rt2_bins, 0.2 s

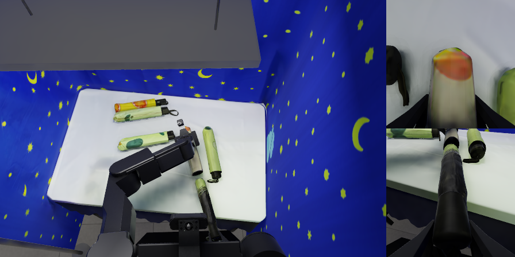R 113 -109 37, 91 21 -36, 23 -97 0, 40. L 551 -7 38, 54 -7 -84, 22 -95 22, 52. Camera -7 2 1287, 44 -3 -90, -3 -100 1

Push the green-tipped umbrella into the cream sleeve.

0 129 128 127 128 128 128 255 128 128 128 128 128 128 132
